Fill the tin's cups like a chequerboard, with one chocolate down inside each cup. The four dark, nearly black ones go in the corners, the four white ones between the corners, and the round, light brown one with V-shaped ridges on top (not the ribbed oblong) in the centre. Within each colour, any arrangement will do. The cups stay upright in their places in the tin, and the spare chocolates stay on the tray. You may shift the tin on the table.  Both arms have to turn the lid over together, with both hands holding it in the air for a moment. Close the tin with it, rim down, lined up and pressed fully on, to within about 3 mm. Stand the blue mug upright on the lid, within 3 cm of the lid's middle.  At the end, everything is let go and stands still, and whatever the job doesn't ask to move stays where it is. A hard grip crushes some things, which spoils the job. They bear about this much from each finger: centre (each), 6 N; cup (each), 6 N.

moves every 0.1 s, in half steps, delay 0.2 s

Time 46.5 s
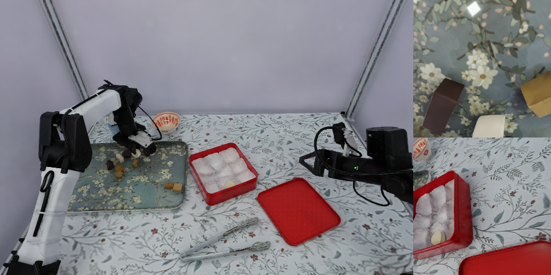C541 R573631367449552568584548526092 L432662413502600503445504417021

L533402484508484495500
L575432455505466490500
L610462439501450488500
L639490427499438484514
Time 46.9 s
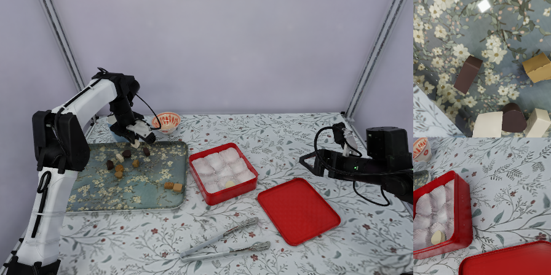C541 R573631367449552568584548526092 L435648413503599510448510415018

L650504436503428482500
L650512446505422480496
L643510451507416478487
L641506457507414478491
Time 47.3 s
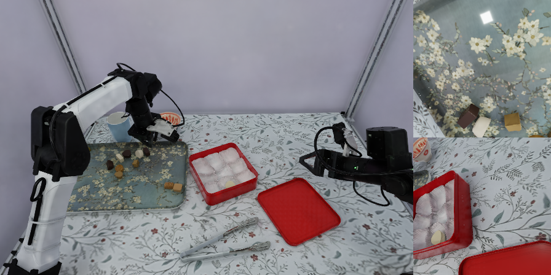C541 R573631367449552568584548526092 L456642400506599511469513406027

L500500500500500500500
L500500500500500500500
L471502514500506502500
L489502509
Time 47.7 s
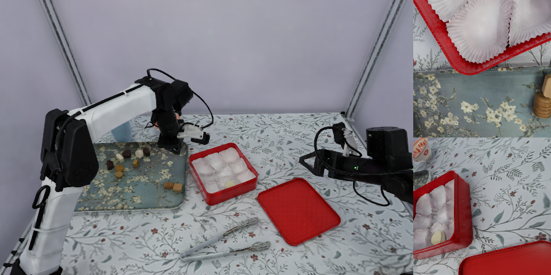C541 R573631367449552568584548526092 L474642391510599514489515402017

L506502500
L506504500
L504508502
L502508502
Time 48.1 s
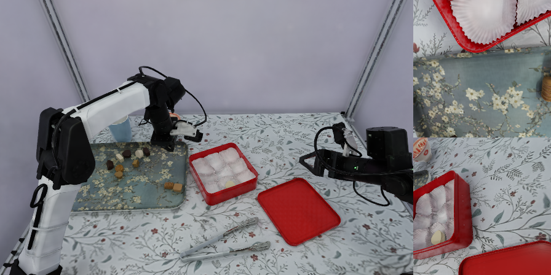C541 R573631367449552568584548526092 L471641393509599515490515402017

L502508502
L479508513501484492504
L456510523501468482500
L436510532502452472507
L423502547506442464505
L424498557509436460508
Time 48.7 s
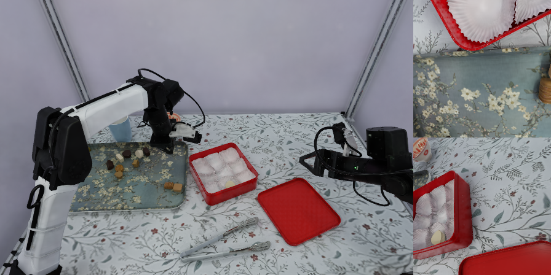C541 R573631367449552568584548526092 L468643392510598514496514401021

L432500558511438459505
L440504554509440456507
L441506552509440456505
L438504556509438456508
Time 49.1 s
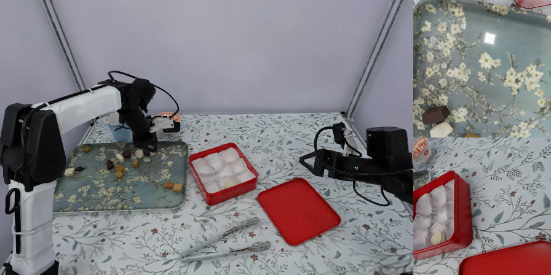C541 R573631367449552568584548526092 L454643398519596521528515405030

L436502556511438457505
L436504558511438457507
L434508556511438457500
L449520551510450463505
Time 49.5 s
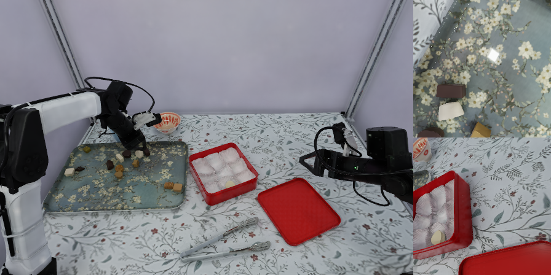C541 R573631367449552568584548526092 L442645403527592530557510419039

L461530544510460469500
L484536533509476479500
L496538526509488485500
L501528522507494488500
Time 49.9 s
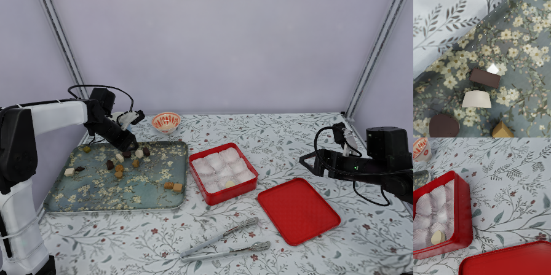C541 R573631367449552568584548526092 L433650407530587539576502436044

L499522518505496492500
L497518516502498494500
L495520510
L495522508
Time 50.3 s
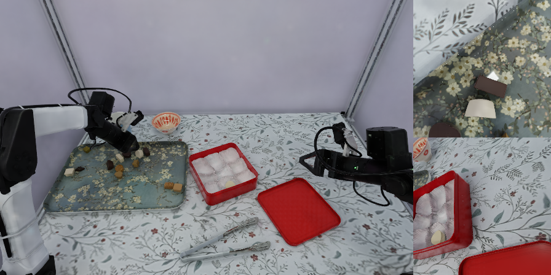C541 R573631367449552568584548526092 L434651409532585543578502438044

L495522508
L496524506
L496524502
L498520500
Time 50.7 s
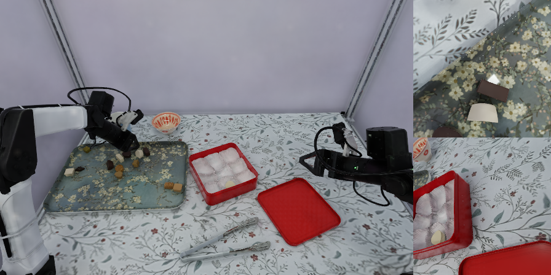C541 R573631367449552568584548526092 L434651410533583544579502438044

L500510498
hold
hold
hold
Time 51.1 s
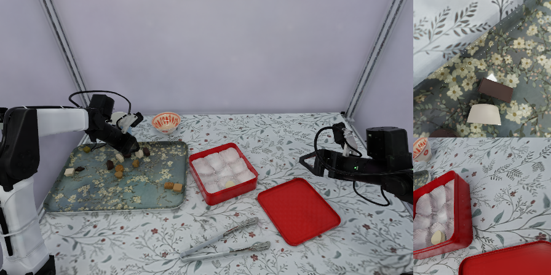C541 R573631367449552568584548526092 L433654410533584543579500439044

L502504502492506507500
L504510504483510517500
L506516506474516524500
L506514504470522532500
L503514492468524536500
L505518482464526536500
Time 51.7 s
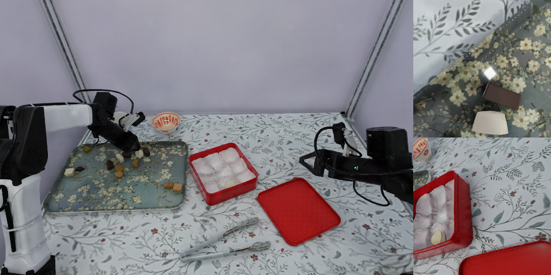C541 R573631367449552568584548526092 L433656413531587537578499437044

L500526472470522530500
L496530470478516523500
L490532465485510517500
L494526476491508513500
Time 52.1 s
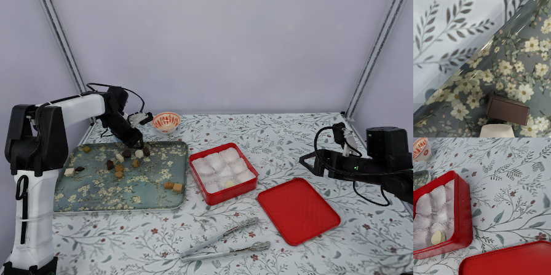C541 R573631367449552568584548526092 L435659416524594524572499431044

L497528480493508512500
L497524484495508510500
L499524488497508510500
L501524492497508508500
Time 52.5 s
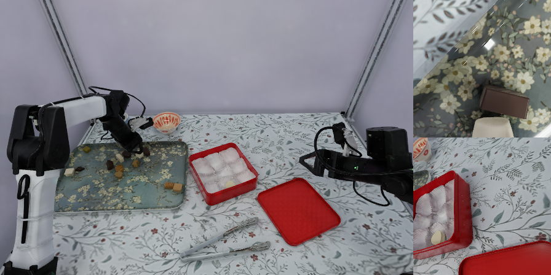C541 R573631367449552568584548526092 L434661413522595520572498430044

L500526494497506508500
L500524494497506508500
L501520492497506508500
L501512492499506508500
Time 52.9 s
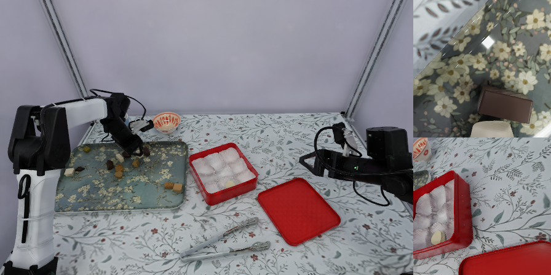C541 R573631367449552568584548526092 L434664413522596519571498430044

L501510492499506508500
L501508492499506508500
L500504494499506508485
L500504494499506508485
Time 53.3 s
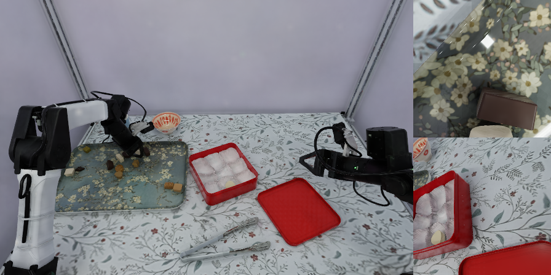C541 R573631367449552568584548526092 L434665413522596519571498430044

L500504494498506506490
L500502494
L500502494
L500502494
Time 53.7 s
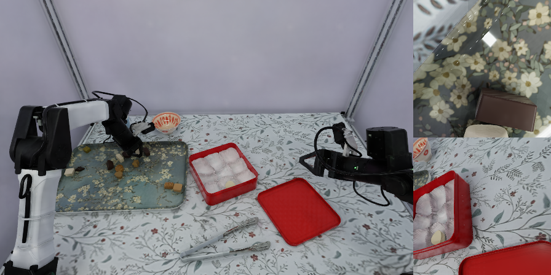C541 R573631367449552568584548526092 L434666413520596519570500428033

L500502494498500502506
L500502494
L500502494
L500502494
L500502494
L500502494
L500502494
L500502494
L500502494
L500502494
L500466494
L499430492
L503390490
L508354495500500500500
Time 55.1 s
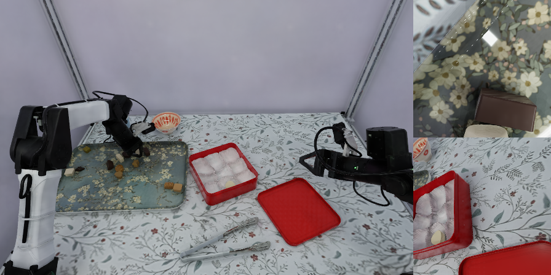C541 R573631367449552568584548526092 L434665412519596519569500428033

L531356484502504500500
L552374467502506500500
L588414438498512502500
L615434425500514502500
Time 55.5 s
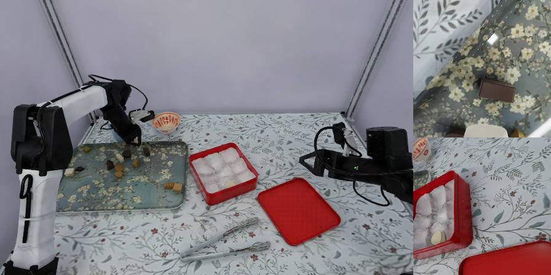C541 R573631367449552568584548526092 L436651413518597519568501427033

L633440426506514500500
L639446427510512501500
L635452431510510501500
L634456439512508499500
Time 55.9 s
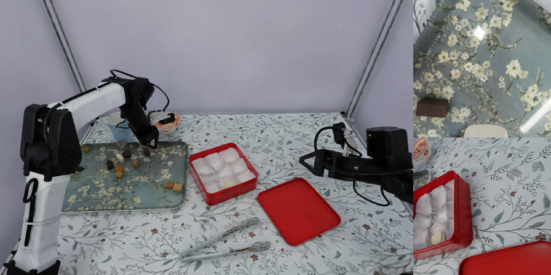C541 R573631367449552568584548526092 L455647403517598514557501418033

L632456442512508499500
L634454446512508497500
L625458458512506497500
L613476461506504498500
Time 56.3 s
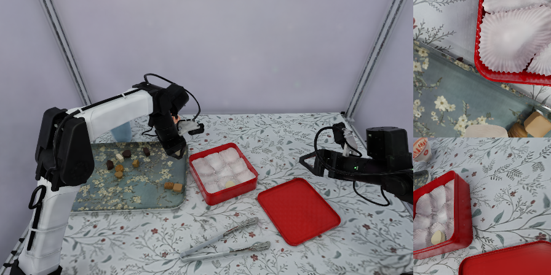C541 R573631367449552568584548526092 L478645390516598514546505412033

L574512469498498506500
L544532477493496510500
L513546487489492511500
L498548496489490511500
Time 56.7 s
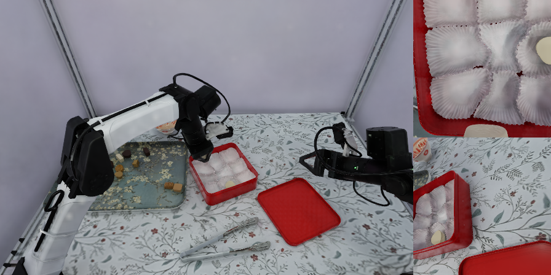C541 R573631367449552568584548526092 L498643383518597517538509408033

L492544501491490509500
L494538502493490508500
L494530500494490506500
L494530500494490506500
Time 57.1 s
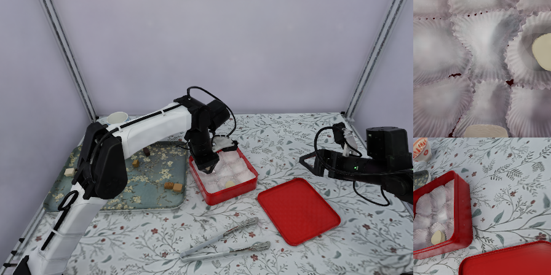C541 R573631367449552568584548526092 L499653380511599511538506408033

L494520502496492504500
L496508504496492502500
L496496506498492498500
L498490506500492498500
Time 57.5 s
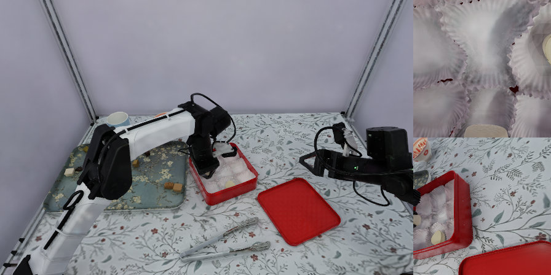C541 R573631367449552568584548526092 L498659380507599508538504408033

L498488506500492498500
L500488504500492498500
L498488504500494498500
L500488504
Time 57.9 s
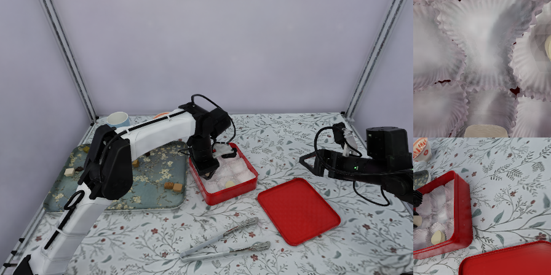C541 R573631367449552568584548526092 L498659380507599507539504408033

L500492502
L500494502
L500498500
hold
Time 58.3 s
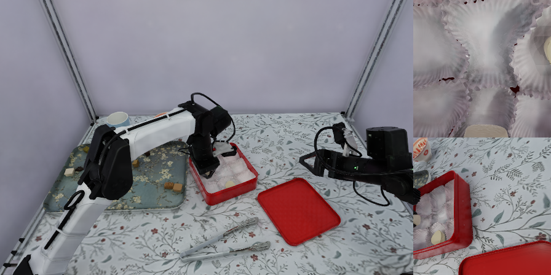C541 R573631367449552568584548526092 L498658380507599508541504409033

hold
L498508500
L498516500498500502500
L496522498
L496530498496500504500
L494538498494500506500
L492544497493500508500
L494536498496500506500
L496520500
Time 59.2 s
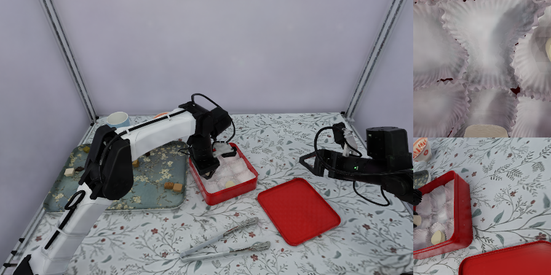C541 R573631367449552568584548526092 L498660380506600507541504409033

L498508500500500500514
L498508500500500500506
L498508500
L498508500
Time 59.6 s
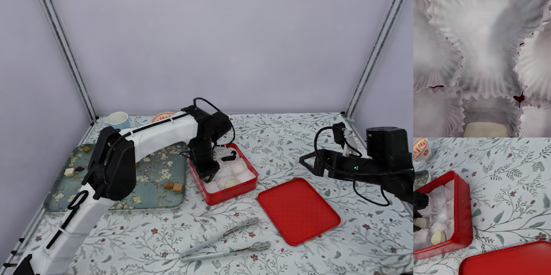C541 R573631367449552568584548526092 L498663380505600505541503409036

L498506498
L500504498
hold
hold
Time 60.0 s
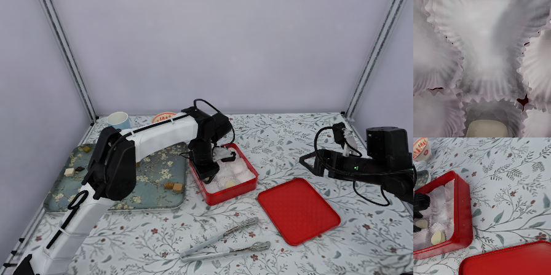C541 R573631367449552568584548526092 L497664380504600505541503409039

hold
L504472502502500494500
L508444507509500491500
L510416507513500487500
L511388509517500481500
L501372510519500479500
L489374509517500479500
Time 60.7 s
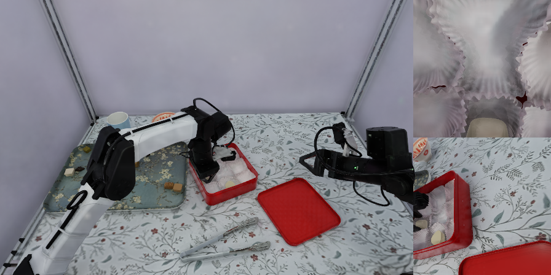C541 R573631367449552568584548526092 L498661380505600507541504409039

L449408515511500487500
L413442520507498492500
L370470526500498498500
L352478533500500500500
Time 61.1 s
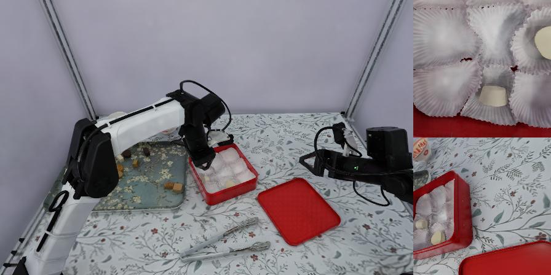C541 R573631367449552568584548526092 L494647381512598513543507410039

L349476534500502498500
L353474535502506498500
L356476529500508498500
L354480527500510500500
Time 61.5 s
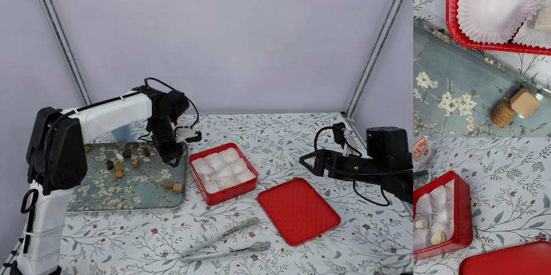C541 R573631367449552568584548526092 L468647384508599509549504413039

L352482525498510502500
L348484520498510502500
L349484516496510504500
L345486510494510504500
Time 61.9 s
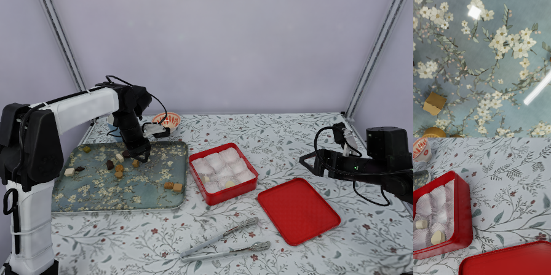C541 R573631367449552568584548526092 L443647390506600507551503414039

L345486508492510503500
L345488508492510505500
L347488512492512505495
L347494518490512507495
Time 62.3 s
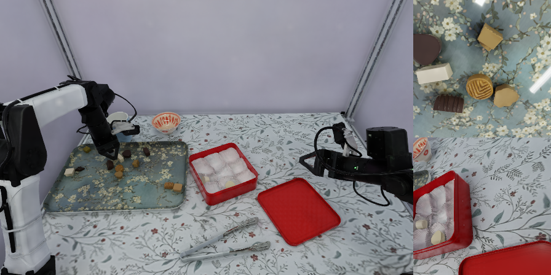C541 R573631367449552568584548526092 L417647393504600505554502416039

L361510515488512507500
L373520508486512507500
L410530498486512507500
L440536496488512505500
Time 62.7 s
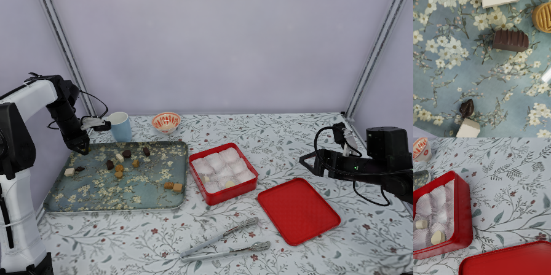C541 R573631367449552568584548526092 L393646397502600504555502417034

L472542494490512503500
L486546497494510502500
L494538498496508502500
L494530498496506502500
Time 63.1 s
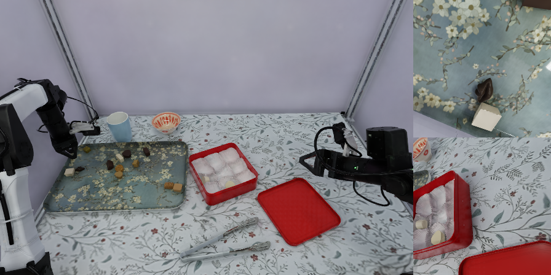C541 R573631367449552568584548526092 L384650397500600500554500416034

L494516500498506502500
L494512502498504502500
L494512498496504502500
L494512496494504502500
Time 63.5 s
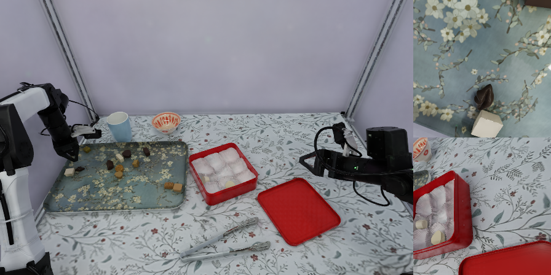C541 R573631367449552568584548526092 L384653397500600500553500415034

L494510496494504502500
L496508496
L496500498
L498494500
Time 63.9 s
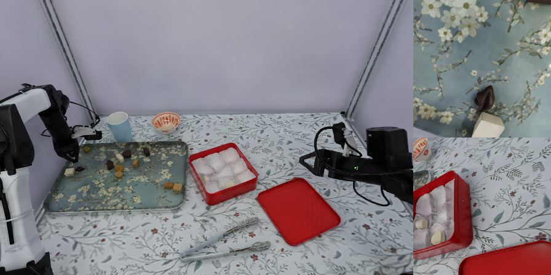C541 R573631367449552568584548526092 L383654397500600499552499414034

L498492502
L500492502
L500494502
hold
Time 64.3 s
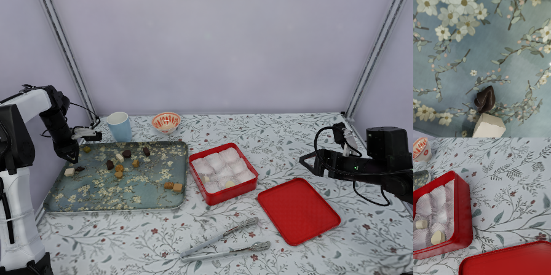C541 R573631367449552568584548526092 L383655397499600498551499414034

hold
hold
hold
L500522498500512500500
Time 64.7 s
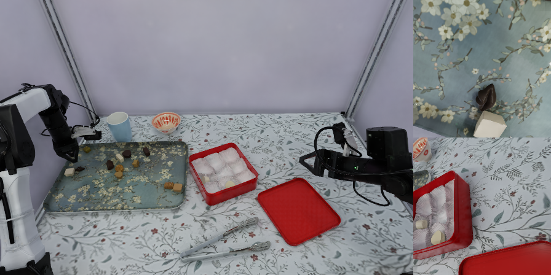C541 R573631367449552568584548526092 L383654397499600498551499414034

L498538498502522498500
L498548496500526498500
L498550496500520498500
L500542504504514500500
L504540504504510500500
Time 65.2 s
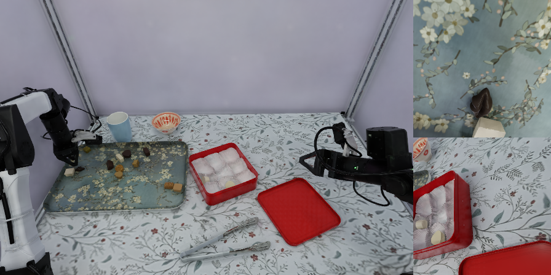C541 R573631367449552568584548526092 L383658396500600497544497410034

L504536502502506500500
L504532502
L504532502
L504534498
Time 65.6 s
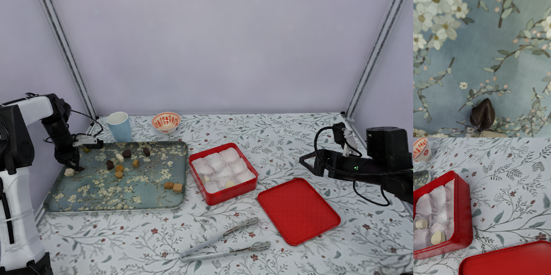C541 R573631367449552568584548526092 L382662396500600498540498409034

L504536498
L504532498
L504526498
L504520498
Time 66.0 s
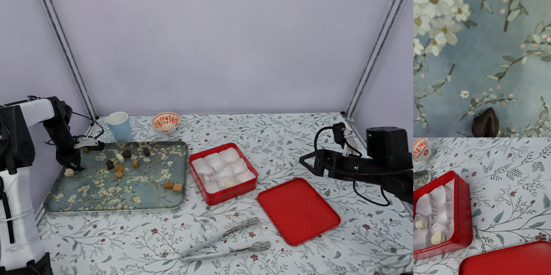C541 R573631367449552568584548526092 L382664396499600498540499408034

L504516496
L504516496
L504514496500502498495
L504508498500502498495
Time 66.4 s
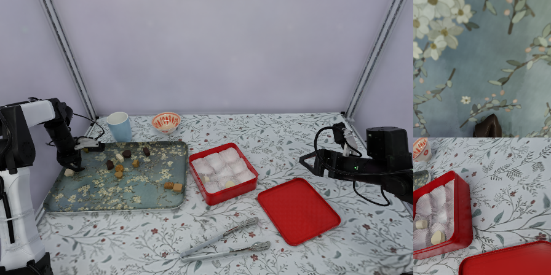C541 R573631367449552568584548526092 L382666397499600498540499408034

L504504502500502498495
L504500502500500498495
L504500500500500498495
L504498500500500498495
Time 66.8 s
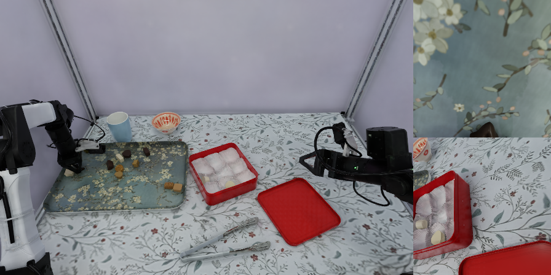C541 R573631367449552568584548526092 L382667396500600498539499408028

L504498500500500498495
L504498500500500498495
L504498500500500498495
L504498500500500500495
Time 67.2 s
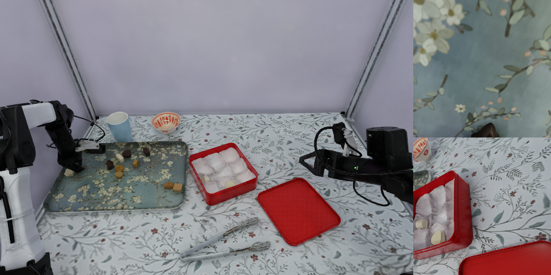C541 R573631367449552568584548526092 L382667396499600498539499408021

L504498500500500500495
L502498500500500500495
L500498498500498500508
hold
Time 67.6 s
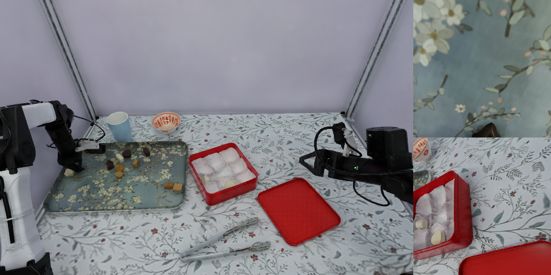C541 R573631367449552568584548526092 L382667396500600498539499408019

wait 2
L502460500
L502422500
L512388499502500498500
L522364499
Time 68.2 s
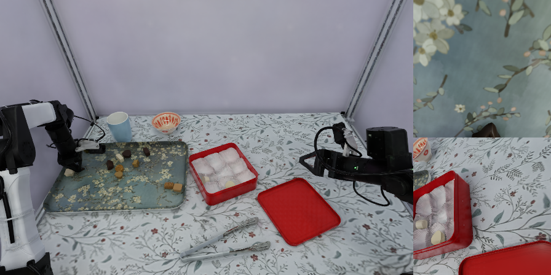C541 R573631367449552568584548526092 L382667396500600498539498408019

L559382484502500498500
L596398474502500496500
L638424467504502494500
L661444464505500492500
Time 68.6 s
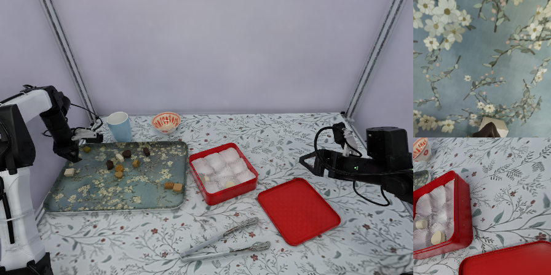C541 R573631367449552568584548526092 L386654397501600498539498408019

L667462459503498490500
L667470465505496490500
L662472468507492490500
L662470470509492491500
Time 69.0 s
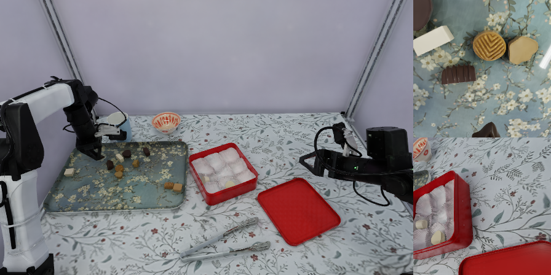C541 R573631367449552568584548526092 L411648391504600496533495406019

L664466477513490489500
L664466477513490489500
L664466477513490487500
L664466478513490487500
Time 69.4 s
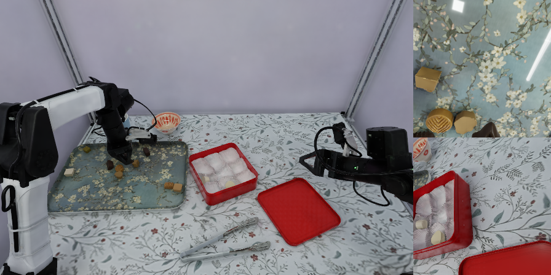C541 R573631367449552568584548526092 L434648386507600495530493405019

L667462487513490485500
L673464493513490483500
L673476491509492485500
L669490483505492488500
